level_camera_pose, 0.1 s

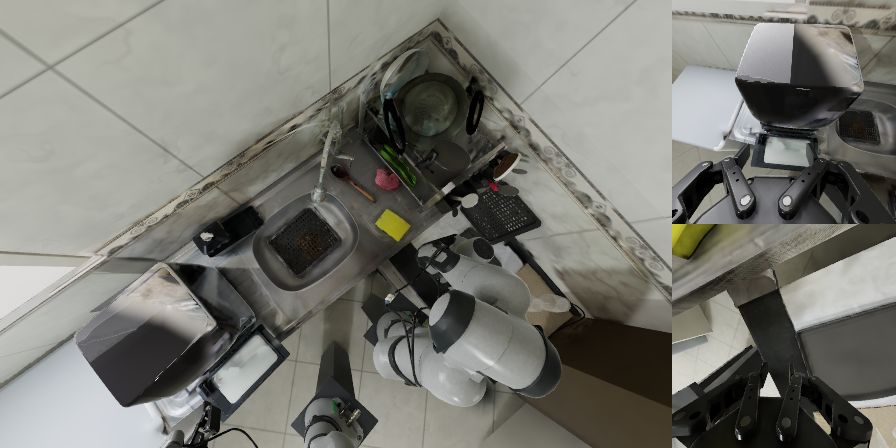R 405 1188 9, -9 98 -16, 95 13 29, 38. L -346 772 -354, -40 86 31, 65 3 76, 90. Camera 1315, 0 99 16, 100 0 0
R601797252491598484595513529038 L413693161460586531565503576090

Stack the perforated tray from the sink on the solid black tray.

R589792256491598484598512516038
